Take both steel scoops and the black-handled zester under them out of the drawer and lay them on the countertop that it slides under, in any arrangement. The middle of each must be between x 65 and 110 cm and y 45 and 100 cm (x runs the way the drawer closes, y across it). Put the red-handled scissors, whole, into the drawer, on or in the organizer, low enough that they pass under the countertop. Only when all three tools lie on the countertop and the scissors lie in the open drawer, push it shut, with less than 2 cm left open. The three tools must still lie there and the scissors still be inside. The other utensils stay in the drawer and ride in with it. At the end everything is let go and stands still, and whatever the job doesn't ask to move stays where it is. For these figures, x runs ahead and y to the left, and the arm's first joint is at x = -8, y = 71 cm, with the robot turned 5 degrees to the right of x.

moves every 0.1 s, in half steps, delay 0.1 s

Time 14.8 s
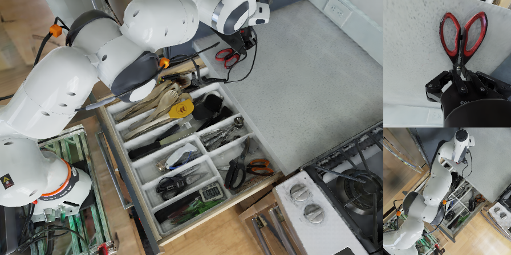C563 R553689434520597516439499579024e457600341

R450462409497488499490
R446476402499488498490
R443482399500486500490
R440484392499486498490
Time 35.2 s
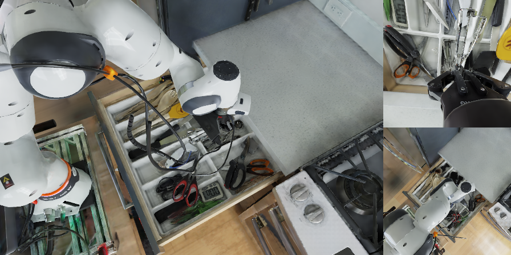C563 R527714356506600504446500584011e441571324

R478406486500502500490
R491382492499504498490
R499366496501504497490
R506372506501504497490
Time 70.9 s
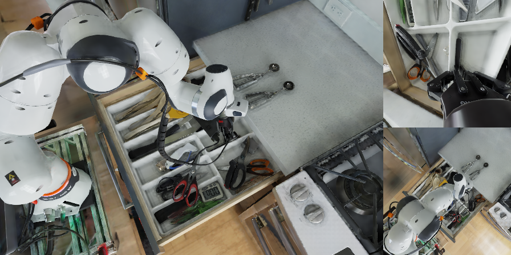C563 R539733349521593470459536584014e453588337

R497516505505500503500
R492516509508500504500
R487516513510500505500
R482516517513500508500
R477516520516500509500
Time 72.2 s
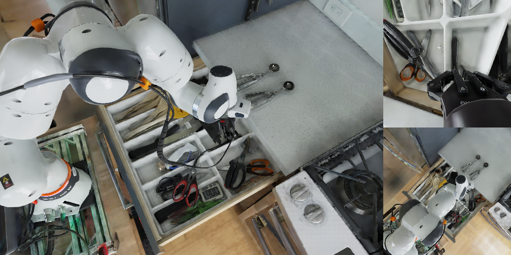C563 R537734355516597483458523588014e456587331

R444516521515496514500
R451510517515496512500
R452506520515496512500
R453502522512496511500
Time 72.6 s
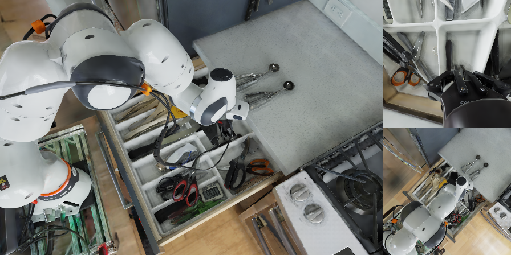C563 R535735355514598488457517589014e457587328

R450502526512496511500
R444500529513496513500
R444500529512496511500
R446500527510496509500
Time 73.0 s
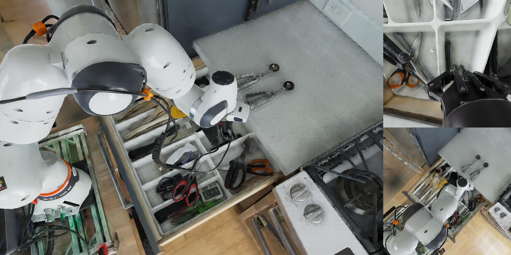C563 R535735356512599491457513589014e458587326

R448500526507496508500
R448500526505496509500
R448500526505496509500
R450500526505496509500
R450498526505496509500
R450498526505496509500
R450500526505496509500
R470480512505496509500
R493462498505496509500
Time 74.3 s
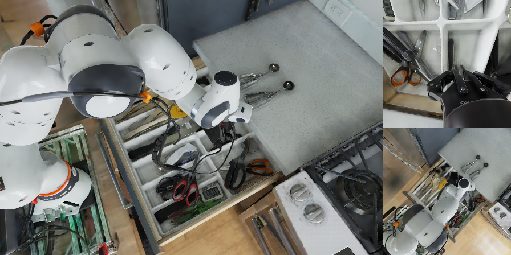C563 R537732354514598487456518588014e456586327

R496478495479502494500
R499478490477502493500
R504480482474502492500
R507480483471502491500
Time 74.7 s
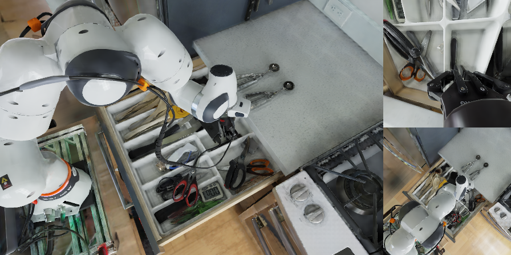C563 R538731353518596479457527586014e454586331

R504486488478502493500
R500490494486502496500
R499494496491502499500
R498494494494502500500
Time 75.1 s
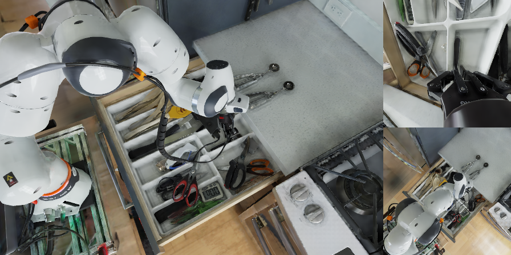C563 R539730352521594473458534584014e452586335

R498494494494502502500
R497494497
R496496499
R494496502
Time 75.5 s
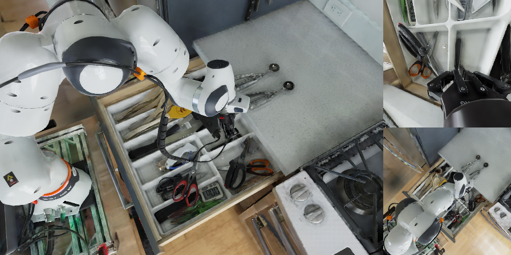C563 R539729351521593471459536584014e452586335

R496498501
hold
hold
hold
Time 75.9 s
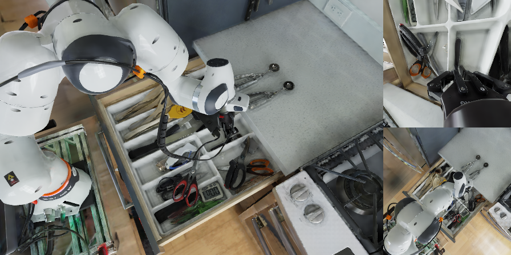C563 R539729351521593470459536584014e452586336

hold
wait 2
R499508498
R501516496
R502522493
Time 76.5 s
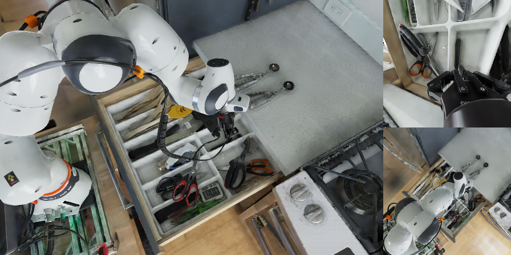C563 R539729351520593470459536584014e452586336

R504526492
R505522496
R509522497
R510522499
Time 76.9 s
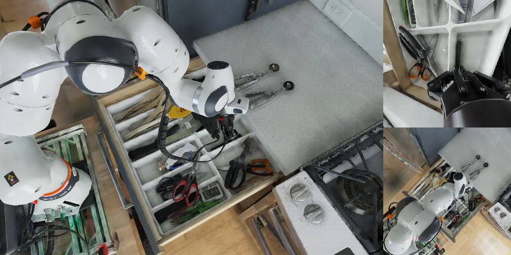C563 R538732349519593469459537583014e453587336

R512524498
R512526498
R511522501
R511516502505498496500
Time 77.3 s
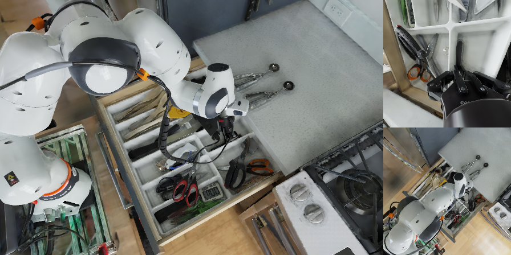C563 R539733349519593468459537583014e453588336

R510516503
R510516503
R507516502
R507516502
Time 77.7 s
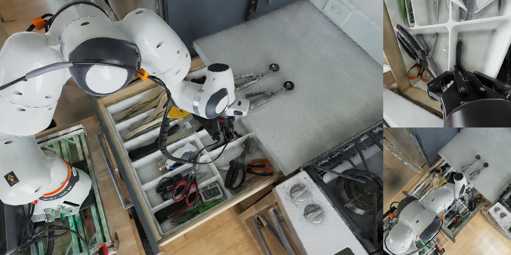C563 R539733349520593469459537584014e453589336

R504516501
R502516499
R502516499
R501516497
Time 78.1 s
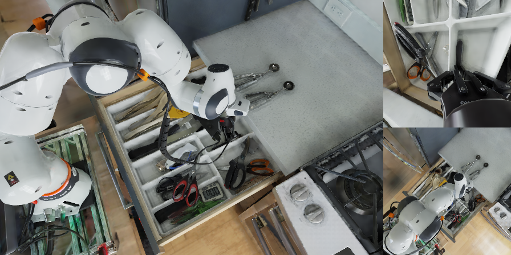C563 R540733349521593470459536584014e453589337

R496516501
R493518504
R488518508
R485518511
R480520515
R477520518
R472520522503498501500
R468520524506498504500
R464520525511498507500
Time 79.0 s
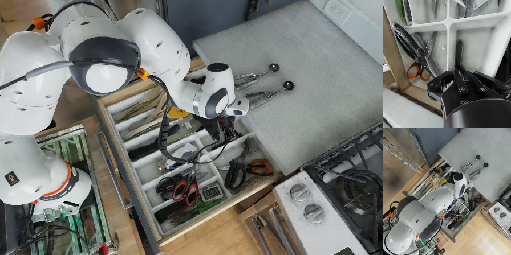C563 R539733350521593470460536584014e453588337

R459520529515498508500
R455520530518498511500
R450520532522496514500
R447520531522496516500
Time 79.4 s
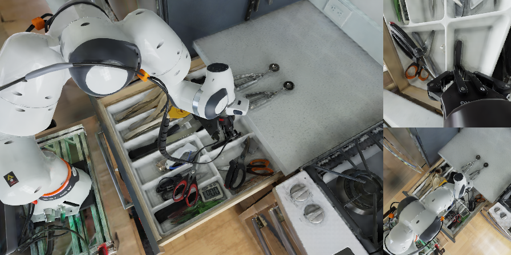C563 R539733352520595475460531586014e454588334

R443520530522496516500
R441520531520496516500
R438520529520494516500
R436520530520494516500
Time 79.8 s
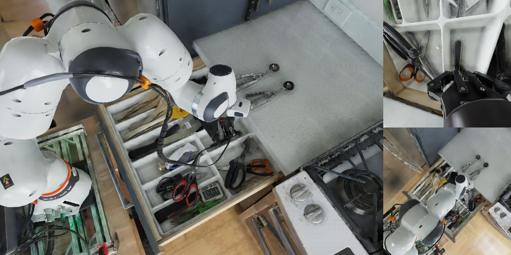C563 R537733355516597483459522588014e455586330

R436520528520494514500
R440520522515494514500
R439520521515494514500
R437520521515494514500
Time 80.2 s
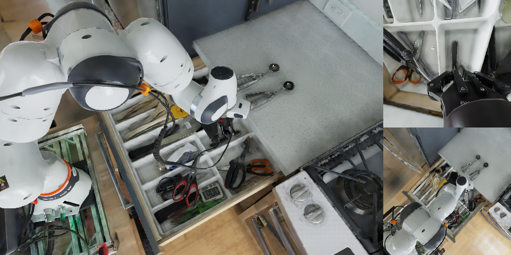C563 R535733358513599490457515589014e456586327

R444520515513494513500
R449520507508496512500
R463512502505496509500
R463512504503494508500
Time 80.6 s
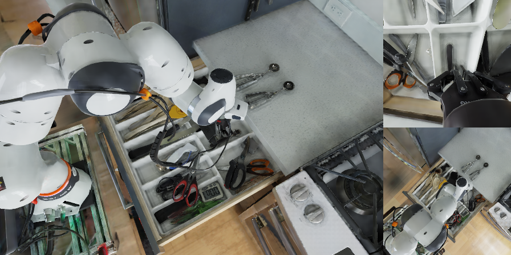C563 R533734358511599493458511590014e457585326

R464510506503494508500
R465510508502494506500
R467510507502496506500
R467510507502496506500
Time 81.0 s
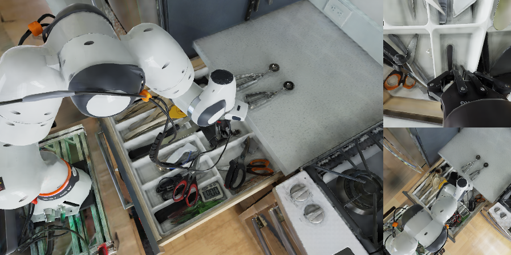C563 R533734358511599494457511590014e457585325

R467510507502496506500
R480488503502496506500
R495466497502496506500
R501464491499496504513
R506464485497496503513
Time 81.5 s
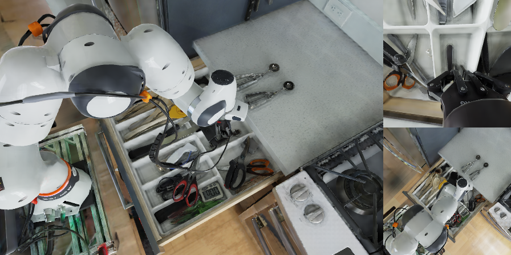C563 R533734358510599494456509589020e457585324

R511464482496496501511
R513466483494496500500
R514468480494496500500
R518468479494496500500
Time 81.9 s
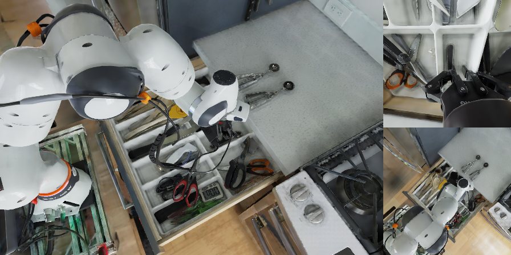C563 R534733357510599494456510589027e457585324

R520468478493496498500
R516470480493496498500
R513472483494496500500
R510472486494494500500
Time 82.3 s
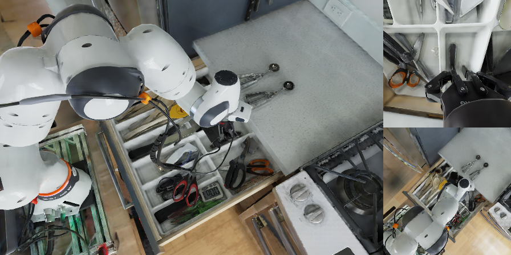C563 R535732355510599493456511589027e457585323

R509472489494494500500
R509474489496496499500
R509474489496496499500
R507476489
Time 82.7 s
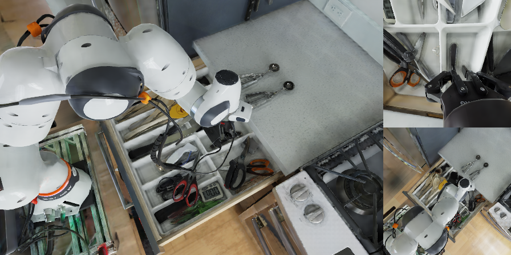C563 R536731355510599492455512589027e457584323

R504482492
R501490496
hold
R496504499
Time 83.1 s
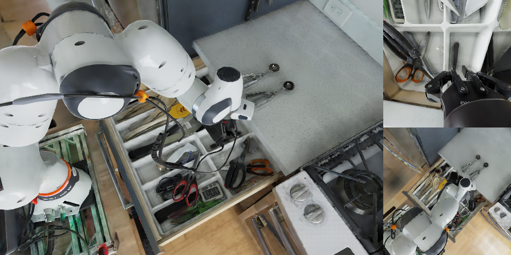C563 R536728354510599491454513588027e456583323

R496504499
R496504499
R496504499
R498504501
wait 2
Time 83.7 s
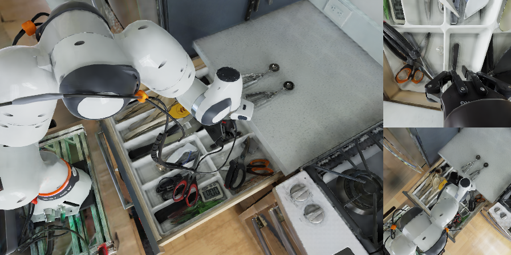C563 R536729354510599491454513588027e456583323

hold
R504502494492506494500
R508504487484510491500
R509506490484510491500
R504510501490508495500
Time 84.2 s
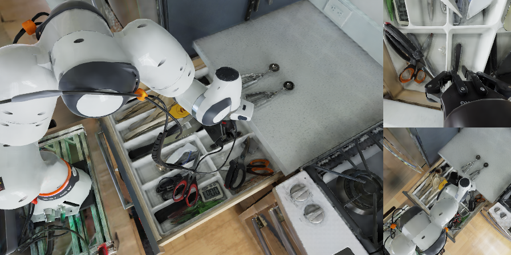C563 R537729351513598486456518588027e455583324

R501514504495506497500
R504518501497506499500
R506520500497504499500
R509522501
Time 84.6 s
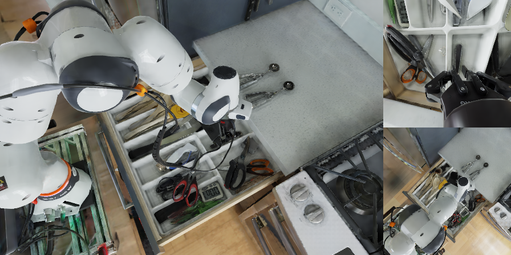C563 R536730351512598484457519588027e455584326

R510522505
R513522506
R516522509
R516522511499504496500
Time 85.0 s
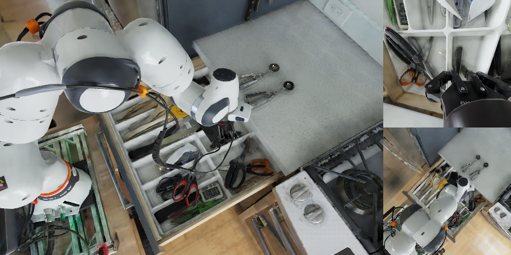C563 R535732350512598484457520588027e456585326

R518522511500504494500
R518522511500504494500
R516518511500504494500
R517514513
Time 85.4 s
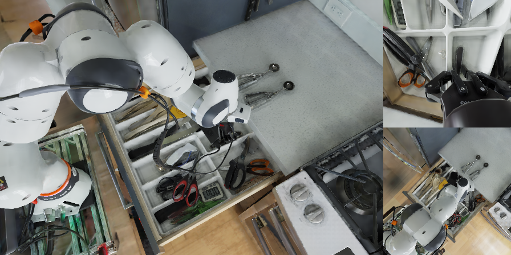C563 R535734350512598484457520588027e456585327

R517510513
R517508513
R517508513
R517508513
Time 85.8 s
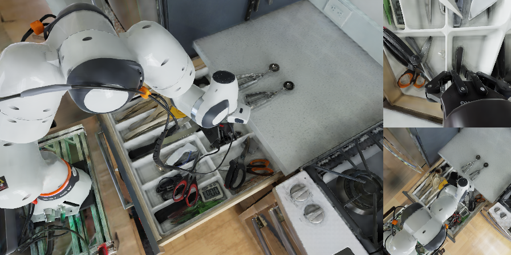C563 R536734350512598484458520588027e456586327

R515508512
R509508508
R505506503
hold
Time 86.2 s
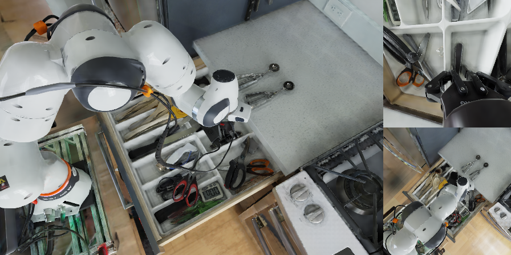C563 R537735352514598483459521589027e457587328

hold
hold
R497500499501500502473
R497500499501500502473
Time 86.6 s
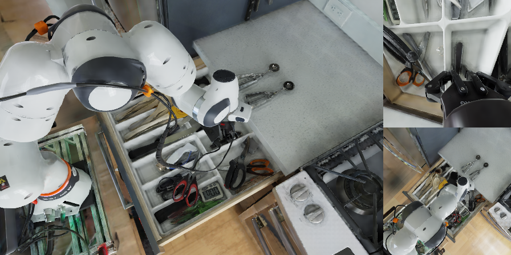C563 R538735352514598483459521589020e457587329

R497500499501500502475
R497500499501500502484
R497500499501500502484
R497500499501500502484
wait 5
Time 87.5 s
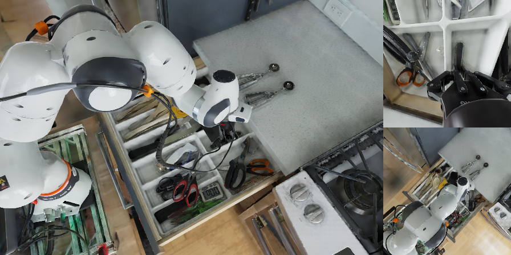C563 R538735352514598484459521589016e457588328

hold
hold
hold
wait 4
R494476500497498503490
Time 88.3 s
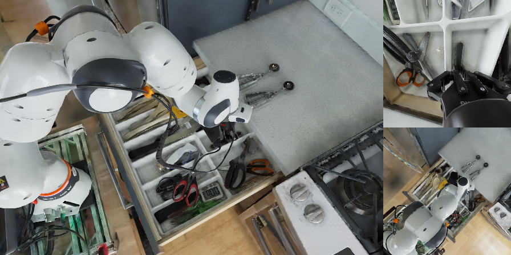C563 R538735352514598484459521589016e457587328

R493452498496500506490
R490426497496500508490
R493404498496500508490
R487398492496500508490
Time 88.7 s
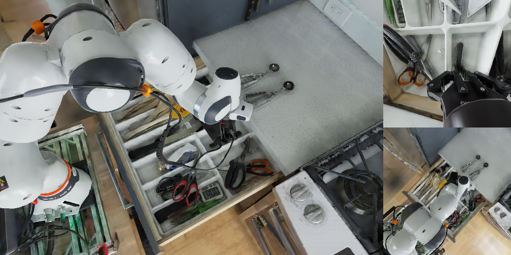C563 R536730351510598481457521588016e455585327

R476402485496500508490
R454416476496502508490
R432428466498502507490
R429426465498502507490
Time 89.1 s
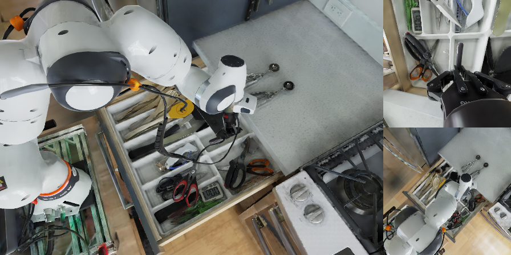C563 R532718348505597478456522587016e449577323

R432420468
R452400478
R468384488503500497490
R484364495504500494490
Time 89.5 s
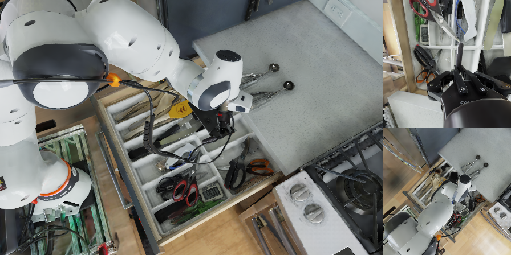C563 R527707346503597478456521587016e442570320

R493352498504500494490
R504360501504500494490
R516374503504500494490
R539404510504500492490
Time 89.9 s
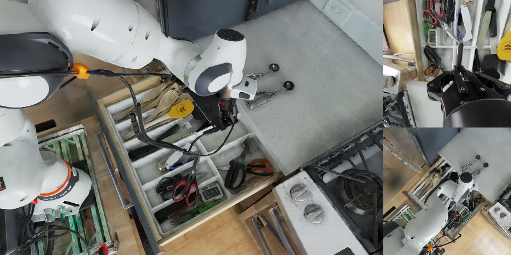C563 R529688346506598479456521587016e435564316

R561428517504500492490
R579456522504500494490
R593476525505500496490
R598492528
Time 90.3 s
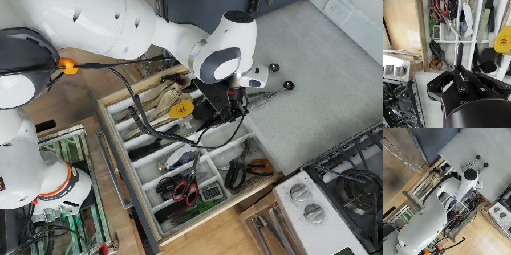C563 R536681348508598481455521587016e435564316

R605504530503502497490
R610508532
R613506534503502495490
R592504528
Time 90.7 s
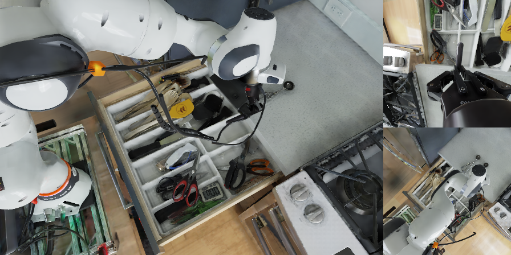C563 R551682352510598482455521587016e444571319

R592502528
R594500529503500497490
R606496534
R590496529
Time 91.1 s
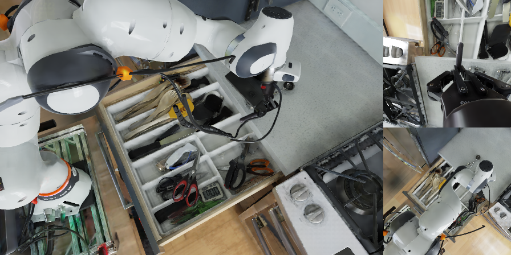C563 R563682355511598482455521587016e452578322

R592500530503502495490
R597504531503502495490
R590502529503500495490
R588514529503500495490
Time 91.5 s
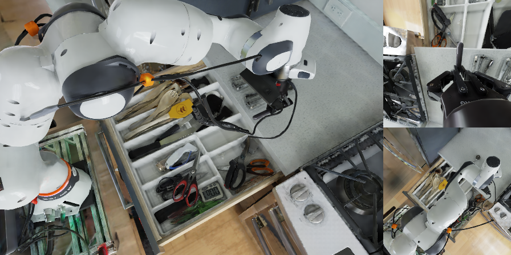C563 R573684358512598483455521587016e459587324

R581524527503500495490
R565522524
R551528521
R538526519
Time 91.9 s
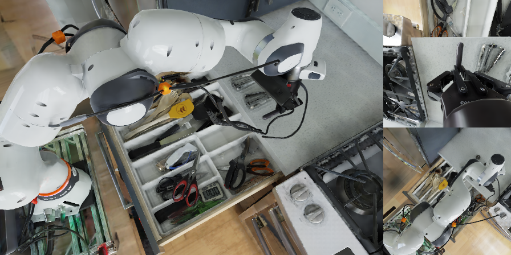C563 R580688359512598483455521587015e464595326

R531524517
R526518514
R523514513
R519506513
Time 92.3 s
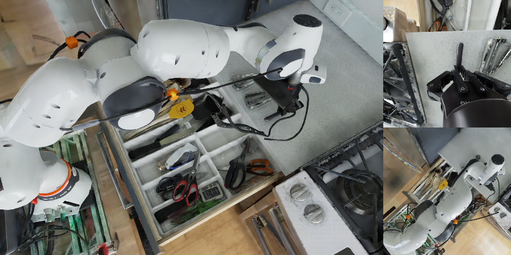C563 R583693360512598483455521587015e466601326

R516504511
R515504512
R512506511
R512506511
